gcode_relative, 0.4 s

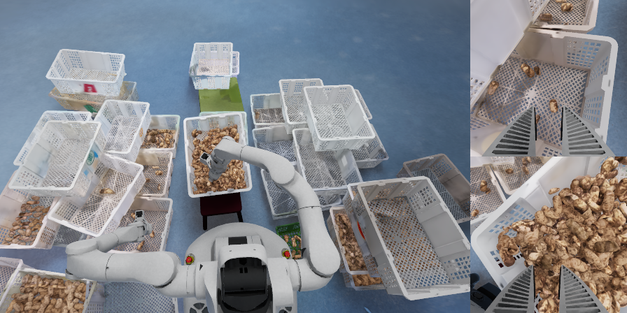R 562 117 455, 21 17 -96, 82 -56 8, 41. L 368 536 236, 35 22 -91, 16 -97 -17, 41. Camera -90 25 1659, 54 -2 -84, -5 -100 0

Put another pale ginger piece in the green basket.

T1 G91 G1 X0.5 Y0.6 Z0.0 A0.0 B-0.1 C0.0 S42.6
T2 G91 G1 X0.0 Y0.0 Z0.0 A0.0 B0.0 C0.0 S42.8
